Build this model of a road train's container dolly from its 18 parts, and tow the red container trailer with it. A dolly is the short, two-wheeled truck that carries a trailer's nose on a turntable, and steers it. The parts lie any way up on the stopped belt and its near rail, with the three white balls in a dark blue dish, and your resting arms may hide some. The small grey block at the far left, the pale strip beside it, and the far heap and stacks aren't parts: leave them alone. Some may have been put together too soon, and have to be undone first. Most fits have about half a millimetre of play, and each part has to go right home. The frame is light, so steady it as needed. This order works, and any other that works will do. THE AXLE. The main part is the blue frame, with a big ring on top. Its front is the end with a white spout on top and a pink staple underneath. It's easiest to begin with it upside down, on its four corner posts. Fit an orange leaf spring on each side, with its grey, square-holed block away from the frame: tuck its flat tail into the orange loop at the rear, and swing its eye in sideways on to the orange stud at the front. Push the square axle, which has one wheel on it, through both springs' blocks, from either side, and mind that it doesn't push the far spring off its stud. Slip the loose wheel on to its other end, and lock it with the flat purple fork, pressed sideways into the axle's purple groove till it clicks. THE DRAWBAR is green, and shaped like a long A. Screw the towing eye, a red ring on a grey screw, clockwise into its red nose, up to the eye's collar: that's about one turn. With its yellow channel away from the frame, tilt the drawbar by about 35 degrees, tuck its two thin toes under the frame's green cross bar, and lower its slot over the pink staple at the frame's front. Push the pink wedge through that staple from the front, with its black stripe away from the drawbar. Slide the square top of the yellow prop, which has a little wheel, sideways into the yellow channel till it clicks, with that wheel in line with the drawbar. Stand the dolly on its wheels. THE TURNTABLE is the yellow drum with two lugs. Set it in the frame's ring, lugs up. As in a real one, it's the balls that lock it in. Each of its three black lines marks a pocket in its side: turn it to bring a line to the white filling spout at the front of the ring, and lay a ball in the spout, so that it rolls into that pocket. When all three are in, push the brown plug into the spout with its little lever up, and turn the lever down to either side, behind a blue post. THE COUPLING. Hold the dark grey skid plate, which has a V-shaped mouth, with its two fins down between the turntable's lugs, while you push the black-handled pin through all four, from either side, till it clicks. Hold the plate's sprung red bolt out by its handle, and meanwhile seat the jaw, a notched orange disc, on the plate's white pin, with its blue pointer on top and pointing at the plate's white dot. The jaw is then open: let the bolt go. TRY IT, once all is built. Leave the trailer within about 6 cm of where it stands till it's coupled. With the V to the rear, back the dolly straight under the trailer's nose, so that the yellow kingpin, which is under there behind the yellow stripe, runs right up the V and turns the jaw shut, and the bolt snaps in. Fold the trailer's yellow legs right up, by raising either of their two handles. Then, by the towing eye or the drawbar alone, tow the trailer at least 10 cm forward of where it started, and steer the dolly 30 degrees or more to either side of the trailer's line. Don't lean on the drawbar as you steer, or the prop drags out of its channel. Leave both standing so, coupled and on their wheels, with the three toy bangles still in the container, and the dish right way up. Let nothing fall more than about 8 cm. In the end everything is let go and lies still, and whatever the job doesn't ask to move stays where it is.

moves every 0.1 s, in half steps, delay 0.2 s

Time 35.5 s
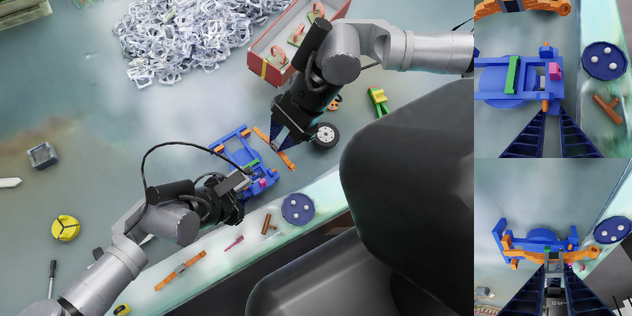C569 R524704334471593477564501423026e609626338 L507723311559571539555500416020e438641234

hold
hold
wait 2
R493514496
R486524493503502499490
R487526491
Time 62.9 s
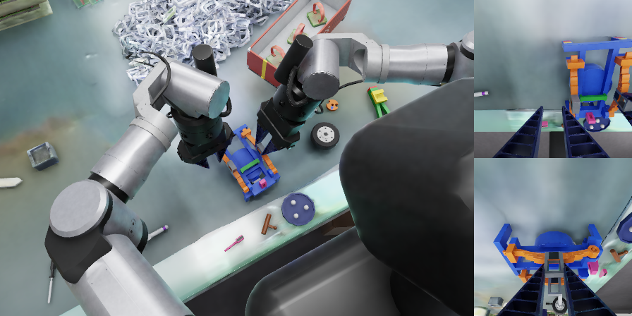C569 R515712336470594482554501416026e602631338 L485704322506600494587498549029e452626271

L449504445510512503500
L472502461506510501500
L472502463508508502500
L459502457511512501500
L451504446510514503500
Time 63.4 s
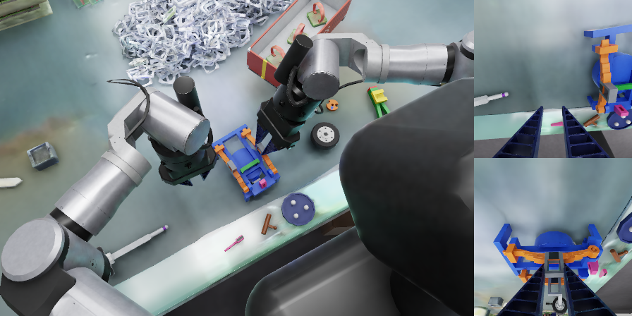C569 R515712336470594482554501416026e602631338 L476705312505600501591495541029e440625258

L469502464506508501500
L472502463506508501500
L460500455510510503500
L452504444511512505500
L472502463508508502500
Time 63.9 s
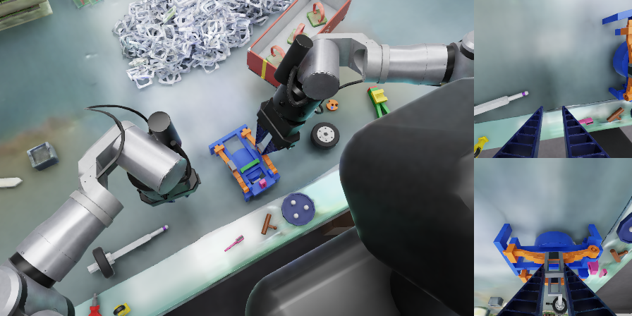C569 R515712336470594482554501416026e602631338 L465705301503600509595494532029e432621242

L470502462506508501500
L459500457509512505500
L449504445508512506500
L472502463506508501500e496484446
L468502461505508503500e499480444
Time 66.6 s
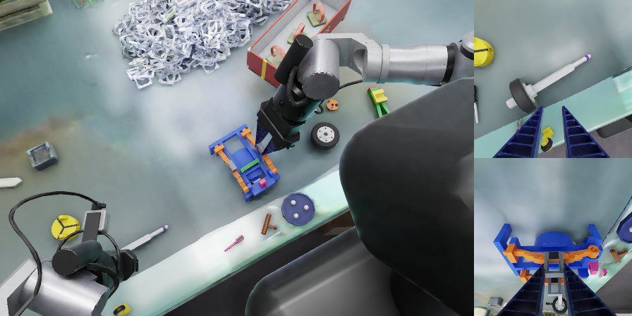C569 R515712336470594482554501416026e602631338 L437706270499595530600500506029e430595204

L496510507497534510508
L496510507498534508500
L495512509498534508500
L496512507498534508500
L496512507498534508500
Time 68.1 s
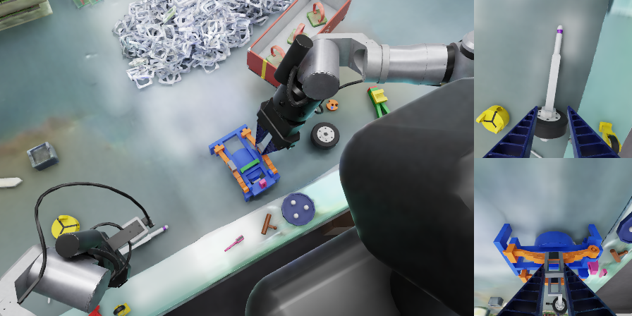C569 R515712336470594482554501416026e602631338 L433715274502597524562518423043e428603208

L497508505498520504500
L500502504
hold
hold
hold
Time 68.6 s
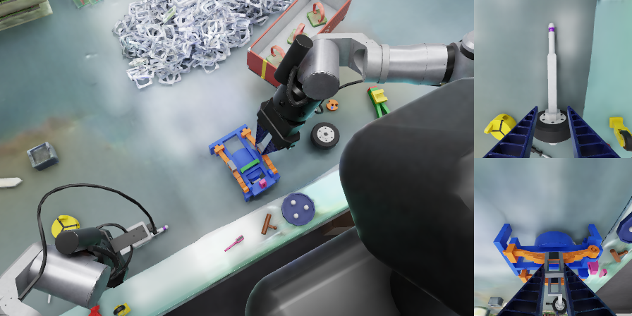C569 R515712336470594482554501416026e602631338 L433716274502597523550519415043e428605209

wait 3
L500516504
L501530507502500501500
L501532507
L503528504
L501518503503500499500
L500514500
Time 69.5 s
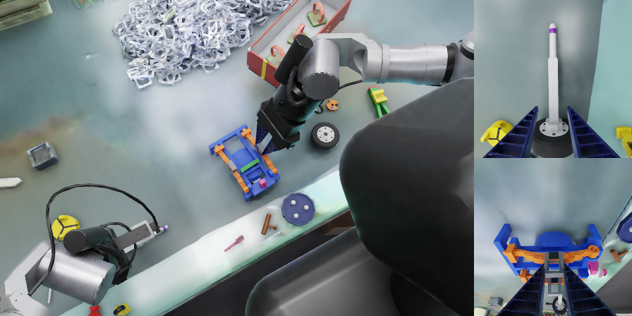C569 R515712336470594482554501416026e602631338 L433722276502597524550519415043e428609211

L498514499
L499514502
L500514500
L500514500
L502514501
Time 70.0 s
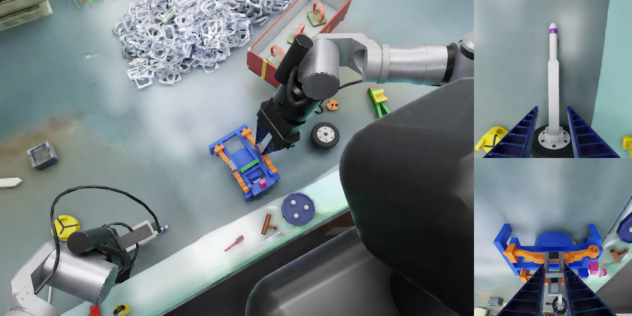C569 R515712336470594482554501416026e602631338 L433725277503597525550520416043e428612212

L500510500
L500504500
hold
hold
hold
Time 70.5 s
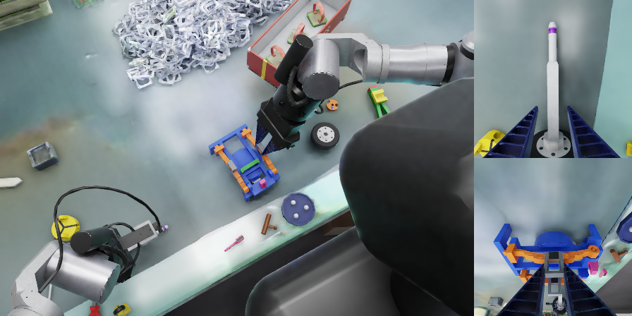C569 R515712336470594482554501416026e602631338 L434727277503597525550520416043e428614212

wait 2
L498502499500500500460
L499502497500500500460
L501500498500500500472
L503500499500500500488
L503500499500500500488
L500500500498502499487
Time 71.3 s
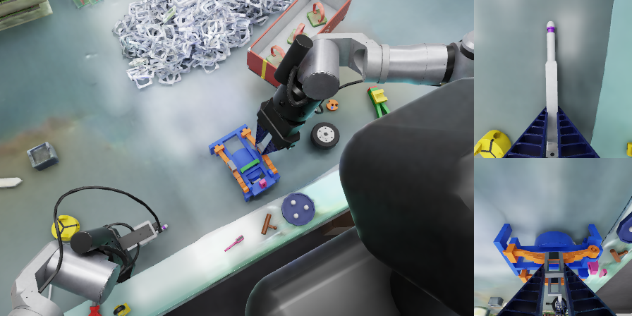C569 R515712336470594482554501416026e602631338 L433727277503597525550520416014e428614212

hold
hold
hold
hold
hold
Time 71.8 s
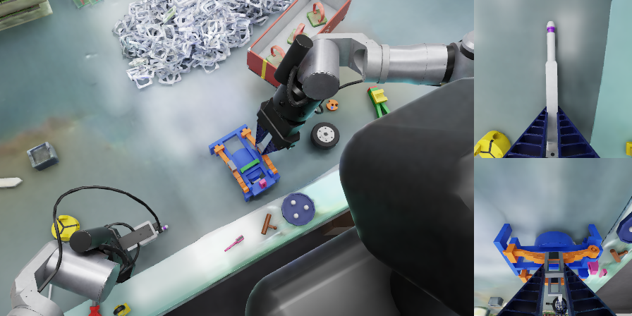C569 R515712336470594482554501416026e602631338 L434727277503597524549520415014e428614212

hold
hold
hold
L504468502
L507438504
L528446528503500495490
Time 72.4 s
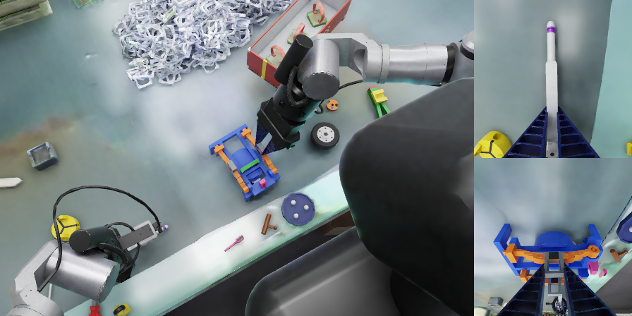C569 R515712336470594482554501416026e602631338 L434725276503597523550518415014e428613213

L551470546501500489490
L560480550499500488490
L536486536501500494490
L536490534502500492490
L549490541499500488490
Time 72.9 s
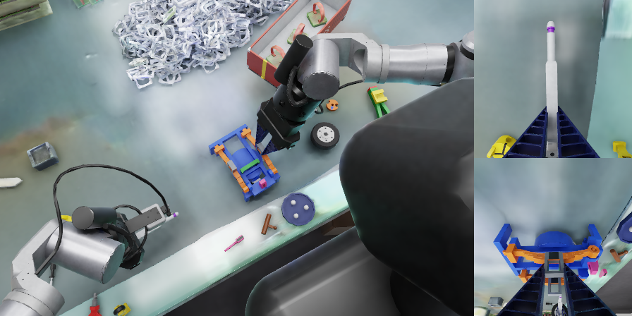C569 R515712336470594482554501416026e602631338 L443717285509597523551515415014e428612217

L556486553499500488490
L533490537499500493490
L536490536500500491490e504526522
L546490541498498490490e508532529
L554490548499498488490
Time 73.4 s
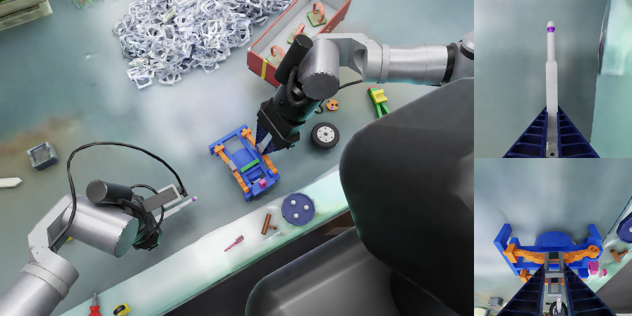C569 R515712336470594482554501416026e602631338 L454715293517596521553509415014e428617224

L536490536502500492490
L528490530501500494490
L528494528499500493490
L528492528
L519494521500498496490
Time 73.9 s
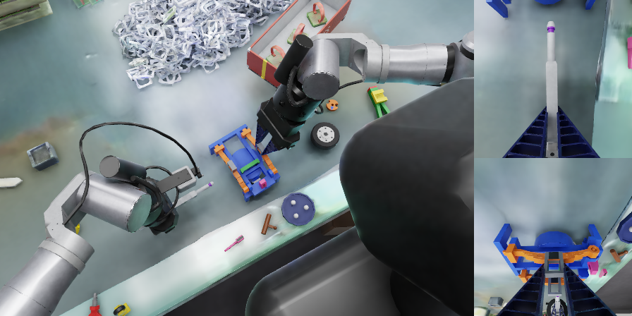C569 R515712336470594482554501416026e602631338 L465714302525595520553503415014e430622230

L516494517
L512496515
L511494514501500498490
L510496512
L510496512501500498490
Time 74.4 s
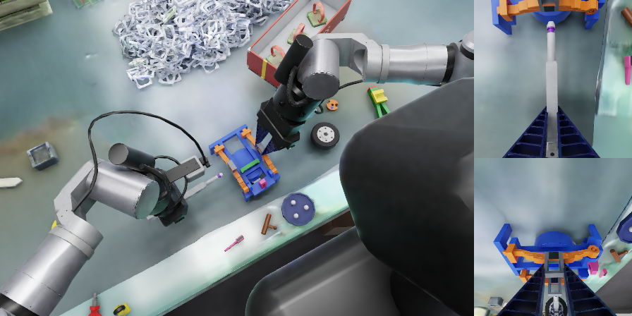C569 R515712336470594482554501416026e602631338 L469713305528594519554501416014e431625235

L510496512502500496490
L508496511
L505496507
L502496505
hold
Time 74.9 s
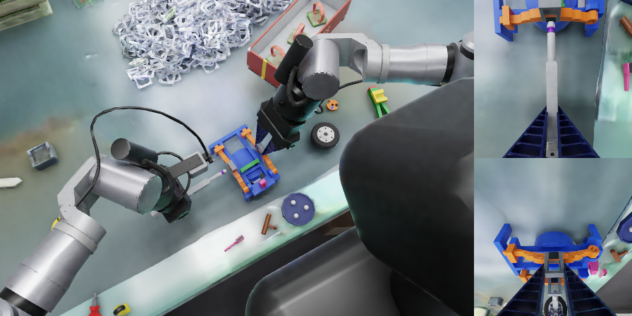C569 R515712336470594482554501416026e602631338 L471713307529594519554500416014e431625236

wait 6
L504504502
L507508504
L509510505499500497490
L505506503
hold
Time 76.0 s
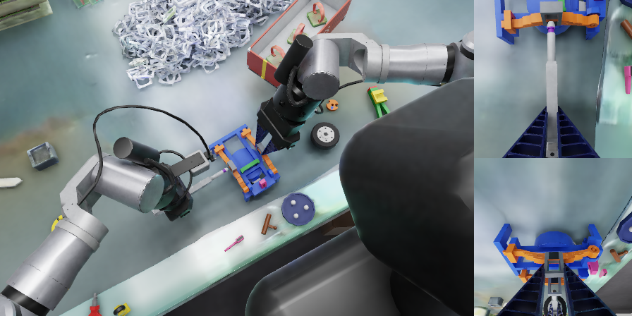C569 R515712336470594482554501416026e602631338 L472713308530593520554501416014e432626237

hold
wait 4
L504502502
L508502506
L510500507
L504500504
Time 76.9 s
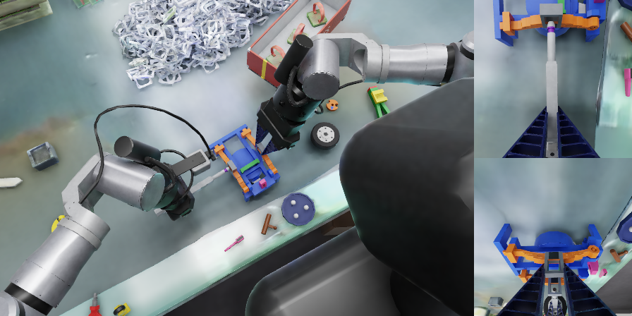C569 R515712336470594482554501416026e602631338 L473714309531593520554500416014e432627238

L505500503
L509500505
L510500507
L504500504
L504500504
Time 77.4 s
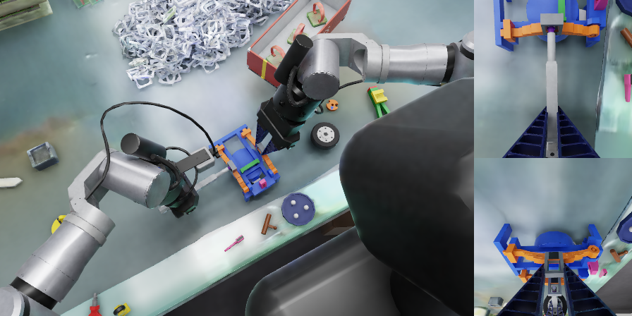C569 R515712336470594482554501416026e602631338 L476714310531593520554500416014e433628240

L506500505
L511500505
L505500503
L505500503
L508500506
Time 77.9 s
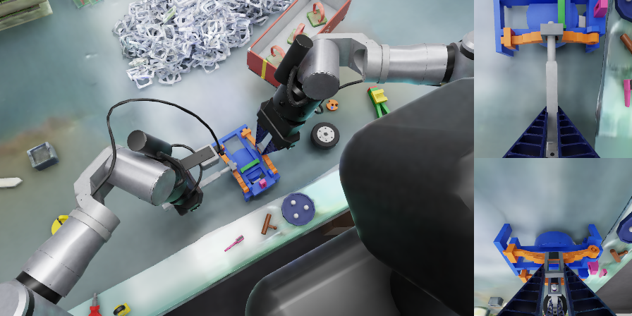C569 R515712336470594482554501416026e602631338 L477714312531593520554500416014e434628241

L510500507
L504500504
L504502504
L506502505
L508500506
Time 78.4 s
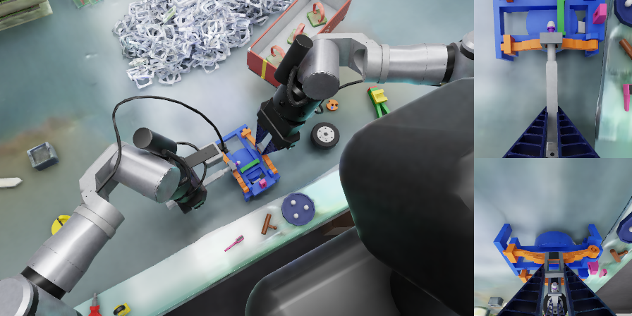C569 R515712336470594482554501416026e602631338 L479714313531593520554500416014e435629243

L504500504
L504500504
L506500505
L510500507
L505500503
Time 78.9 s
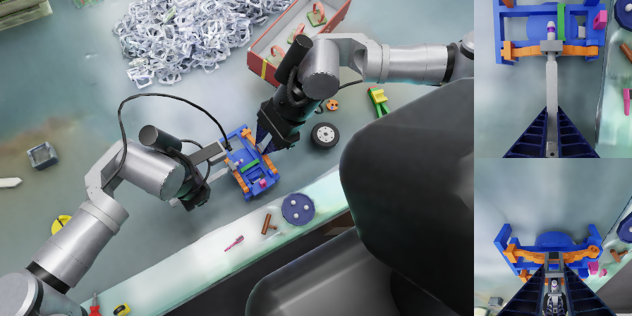C569 R515712336470594482554501416026e602631338 L482713314531593520554500416014e435630244

hold
hold
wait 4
L504502502
L508502506
L513500509
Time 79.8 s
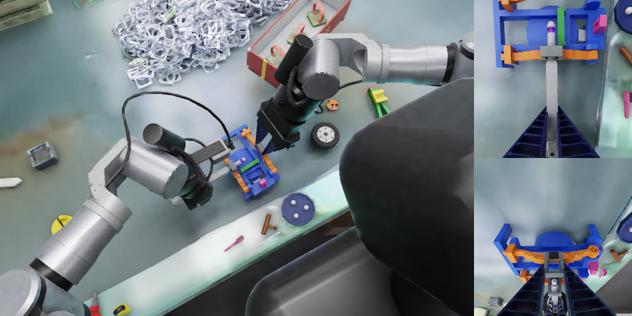C569 R515712336470594482554501416026e602631338 L482714315530593520554500416014e436630246

L505498507
L506500505
L508500506
L512500508
L505500507
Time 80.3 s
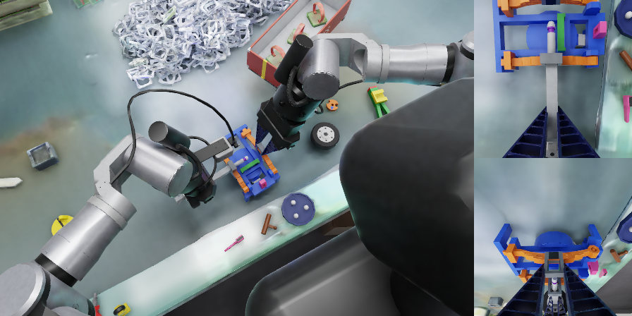C569 R515712336470594482554501416026e602631338 L485713316531593519554500416014e437631247

L506502505
L508502506
L510502507
L504502504
L505500503
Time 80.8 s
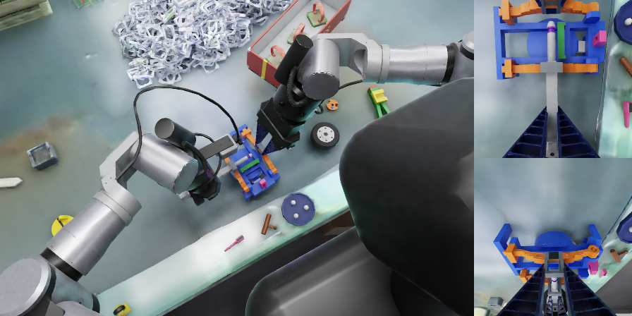C569 R515712336470594482554501416026e602631338 L487713318531593520554500416014e438631249

L508500506502500501490
L512502508
L507502504
hold
hold
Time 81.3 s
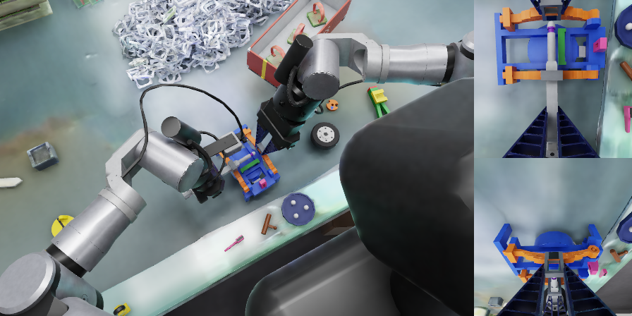C569 R515712336470594482554501416026e602631338 L489713319530593520554501416014e439632250

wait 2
L505500503
L508500506
L508500506
L506500505
L508500506
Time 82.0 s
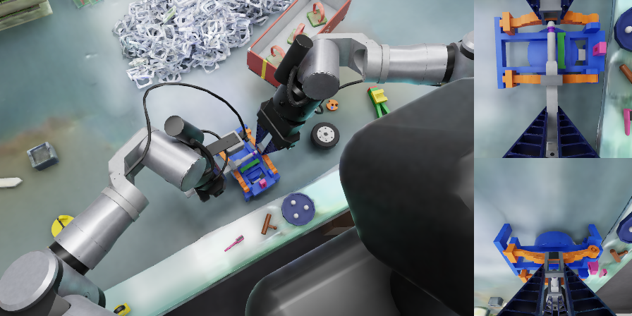C569 R515712336470594482554501416026e602631338 L490713320530593521554501416014e439632251

L506500505
L508500506
L510500507498498499490
L507500504
L507500504
